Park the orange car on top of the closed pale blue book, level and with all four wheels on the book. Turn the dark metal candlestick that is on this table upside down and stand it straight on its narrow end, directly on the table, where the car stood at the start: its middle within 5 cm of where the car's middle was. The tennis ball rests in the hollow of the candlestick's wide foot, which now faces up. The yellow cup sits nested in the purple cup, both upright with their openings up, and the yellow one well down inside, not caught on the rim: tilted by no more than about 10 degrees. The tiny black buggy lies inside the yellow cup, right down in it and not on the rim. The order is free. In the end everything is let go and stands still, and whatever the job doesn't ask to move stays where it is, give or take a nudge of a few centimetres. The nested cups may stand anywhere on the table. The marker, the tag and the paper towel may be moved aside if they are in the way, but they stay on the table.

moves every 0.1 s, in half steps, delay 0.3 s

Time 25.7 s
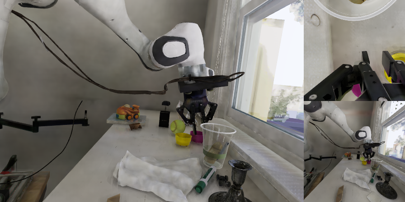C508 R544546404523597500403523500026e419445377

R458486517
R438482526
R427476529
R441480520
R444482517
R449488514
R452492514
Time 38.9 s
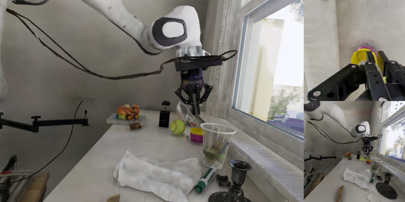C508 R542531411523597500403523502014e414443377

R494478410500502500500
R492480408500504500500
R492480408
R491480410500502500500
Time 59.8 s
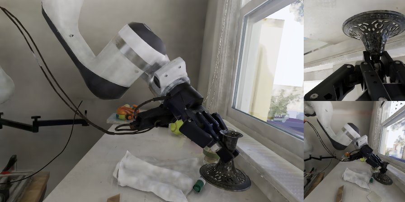C508 R540534336557561446571496570023e402439367

R430498551544524507490
R431504550545524508490
R432506551545524508490
R434508550547522507490
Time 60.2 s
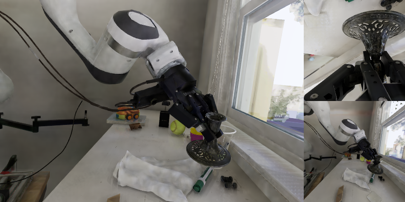C508 R534530345551572454577484561023e395437367

R437506550547522507490
R438506551547524507490
R442506553547524507490
R447506557547524507490
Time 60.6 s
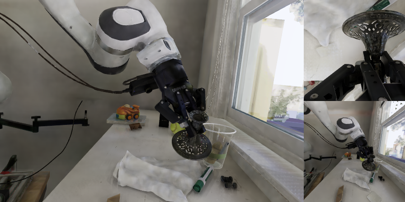C508 R526532353543585470586472543023e388437367

R449506560548522508490
R454506561550522507490
R457506561550522507490
R459506564550522507490
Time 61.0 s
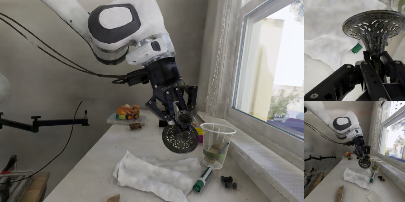C508 R521532359539591485590466526023e384437365

R464506565551522508490
R467504568551522508490
R471504569551522508490
R475502571551522508490
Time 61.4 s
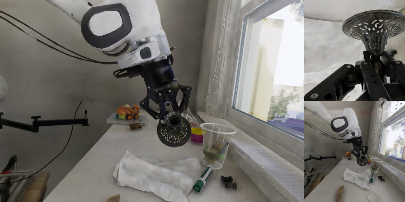C508 R516534369536593507593464503023e381437362

R478502574551522508490
R484502574551522508490
R486502574551524508490
R491502575551524505490
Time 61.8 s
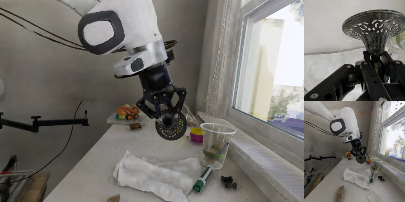C508 R514535378535590526593468483023e380437359

R492500574551524505490
R495504574551524505490
R496506572551524505490
R498520571548524505490
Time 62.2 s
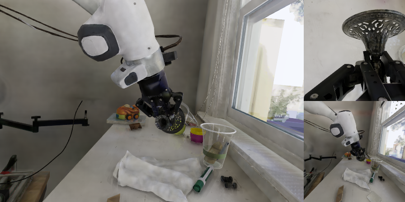C508 R514535389537581545591479464023e381438357

R498534568548524505490
R500554551534518505490
R502564533521512504490
R504562518511508506490
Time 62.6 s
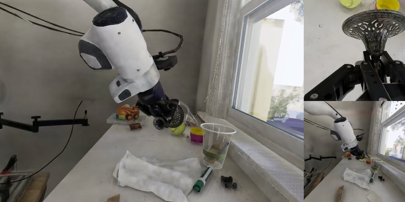C508 R513537399542567561586492449023e385438355

R506542514506504503490
R506534511
R507526513
R509522511
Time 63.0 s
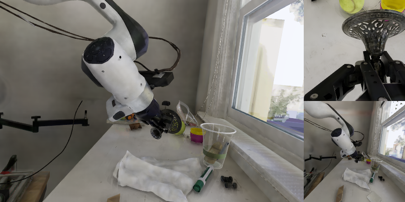C508 R513546402545563564583498444023e390438357

R510520510
R510516510
R510514510
R510514510
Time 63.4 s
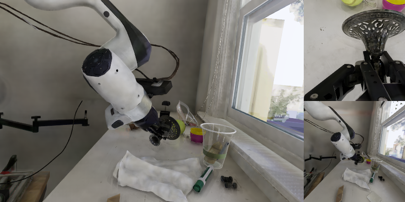C508 R512550403545562564583498444023e393438359

R511514511
R511510511
R511504511
R510502510
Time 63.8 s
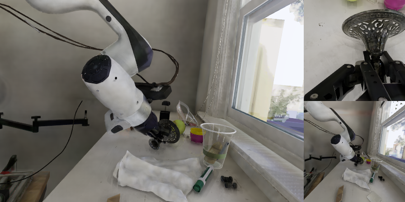C508 R512554403545562564583498444023e396438361

R507502510
R506502508
R506502508
R503502506
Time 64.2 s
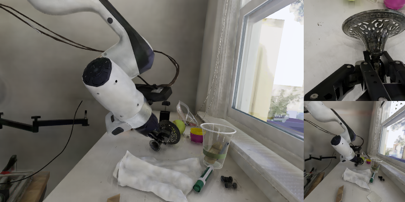C508 R513554403545562564583498444023e397438362

R501502504500500503523
R499502501500502503523
R500502500500502503523
R499502499500502503522
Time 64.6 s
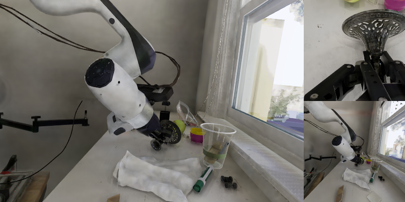C508 R514554404545562565583499444023e398438363

R499498499501502501512
hold
R500496500
R500496500
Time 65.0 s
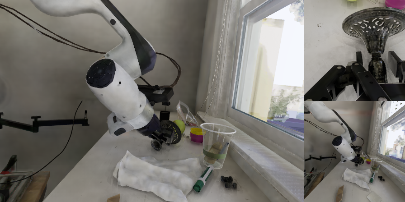C508 R514555404544562565583499444044e398438364

R500496500
R500496500
R500496500
R500496500
R499496499
R499496499
R499496499
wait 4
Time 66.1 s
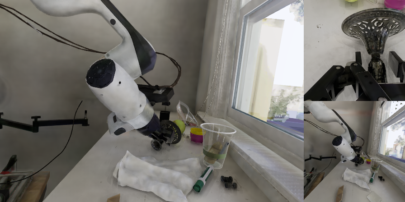C508 R514554404544562565583500444045e398438363

hold
R497502497
R497502497
R497502497
R497502500
R497502500
hold
R496502499487500510500
R497502497475500517500
R496498501465498524500
R499494507462500527500
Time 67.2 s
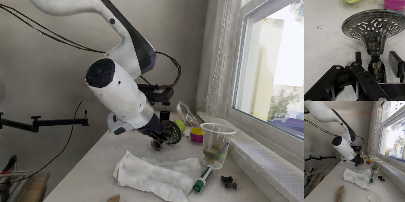C508 R514554403544563564582500443045e397438363

R504494507461500526500
R506496503461502526500
R506500500459502527500
R504504496461504529500
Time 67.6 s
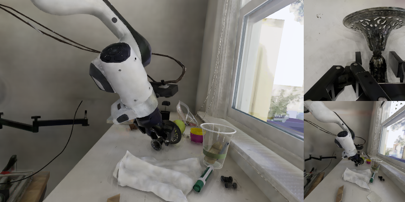C508 R512554403534579551583500445045e396438363

R503508497459502530500
R501512496459502533500
R504516493456502536500
R507520493455502534500
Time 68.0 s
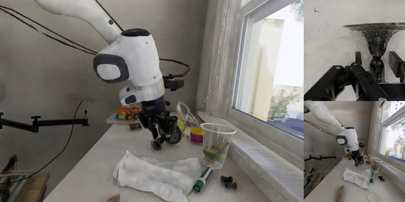C508 R512553403526589537583499444045e395438365

R510522493454502536500
R511522494452502534500
R513522493452502534500
R513520493452502534500
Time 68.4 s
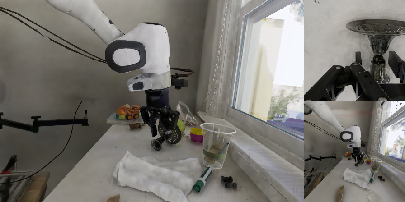C508 R511552403513597519583500444045e397438368

R513520496463502526500
R516520498475502517500
R511520500483500511500
R504518499486500509500
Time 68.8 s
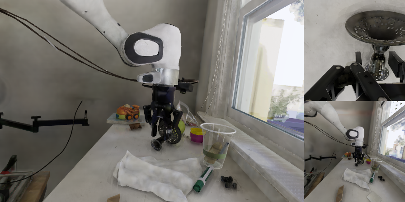C508 R510552402498600500583501444045e403439373

R501516499489500509500
R500514500490500507500
R501514504493500504460
R501512504494500503460
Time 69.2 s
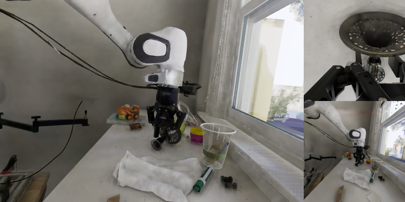C508 R512553402495600494582501443045e407441377

R501508504497500503460
R500502500499500501468
R500498500500500500477
R499498499501500499477
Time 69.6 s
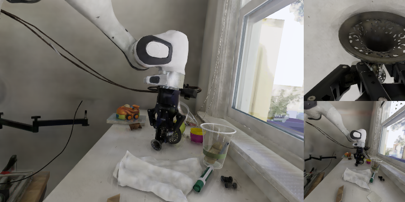C508 R512555402492599490582501443023e410442379

R499498499501500499477
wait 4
R500482500515500490490
R500466500528500480490
R496464501541500473490
R487470501549498470490
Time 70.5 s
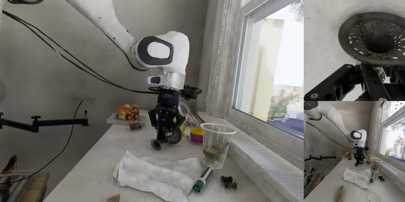C508 R513555402492599490582501443023e410442379

R482478502552496470490
R480488500551496469490
R482492502549496467490
R483492503549496467490
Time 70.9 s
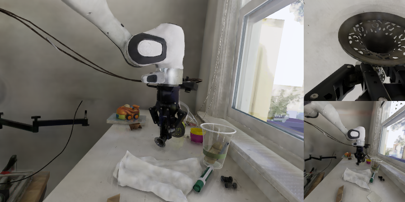C508 R515550403507599509582499442023e403439373

R486492503548498466490
R489490503548498466490
R490488504546498464490
R490486504546498464490
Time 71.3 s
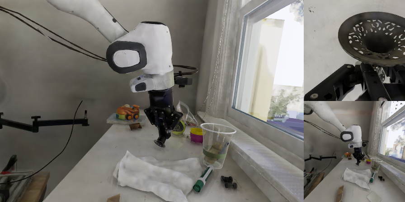C508 R515550403521592532582501443023e396438366

R493484501545498463490
R496484501545500463490
R497482500544500464490
R497480503545500463490
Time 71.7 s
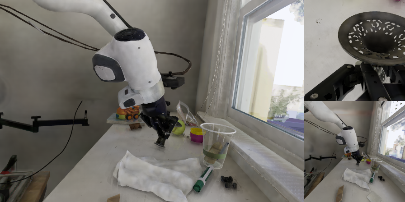C508 R514550404535577553582502443023e394438361

R500478503546500464490
R503476500546500462490
R506480497531502472490
R510488493517502480490
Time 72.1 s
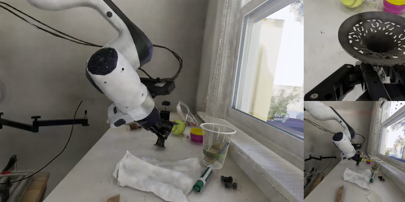C508 R513549404545557568583502444023e395438357

R511492497506502489490
R513494501501502493490
R513496499500504494490
R514496497500504494490
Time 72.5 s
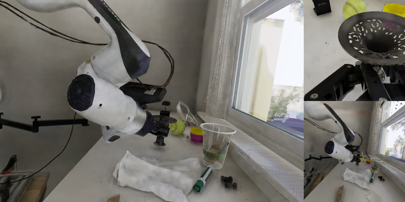C508 R512547404550543576583502444023e395439356

R513496493500504494490
R510496493
R508496494
R504498499
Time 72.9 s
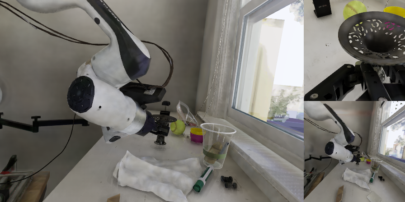C508 R513547405551542575583500444023e396439356

hold
hold
hold
hold
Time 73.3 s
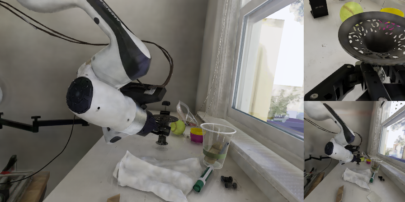C508 R514547404552541575582499443023e396439356

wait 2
R500514500
R500530500
R500530500
R499526499
R500516500
R500506500
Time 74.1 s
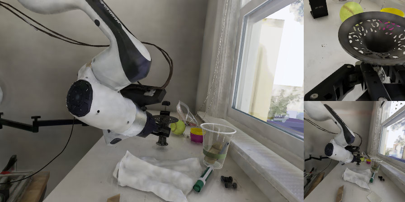C508 R514549404553540575582499443023e397439358

hold
hold
R500500500500500500532
R500500500500500500532
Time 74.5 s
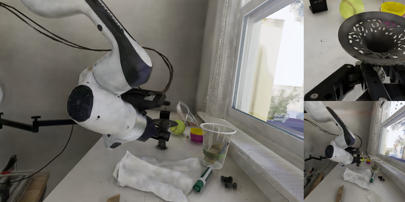C508 R514551404552541575582499443023e399439360

R499500501500500500532
R499502501500500500524
R497502500500500500514
R497502500
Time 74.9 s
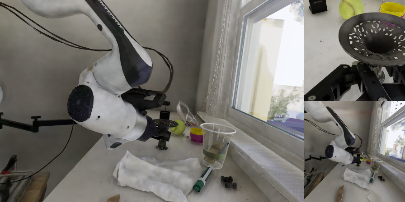C508 R514550404552541575582499443040e399439361

R497504500
R497504500
R497504500
R497504500
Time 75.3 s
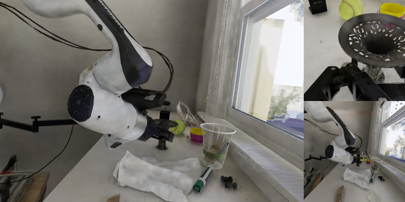C508 R514551404552541575582499443055e399439360

R497504500
R497502500
hold
R491496492
R486492480
R473482465
R463472452
R454456441
R453442437
R456424445
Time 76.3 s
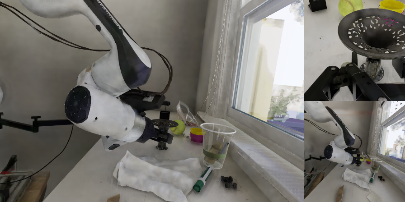C508 R513551402552542574582499443055e398439359

R460410455
R470426473
R480446486
R484470493
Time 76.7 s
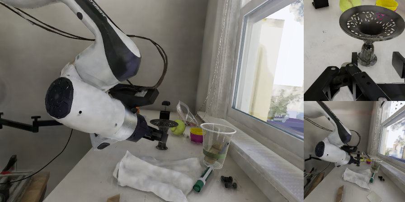C508 R508547393552542575583499444055e389439349

R487486496
R491494494494500506500
R493494493494500506500
R496492493
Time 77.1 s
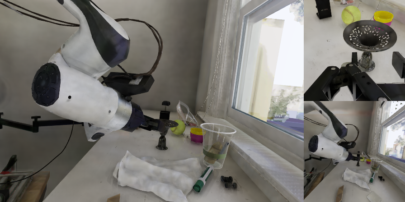C508 R505539392553538576582499443055e380441342

R497492494
R499494496
hold
hold
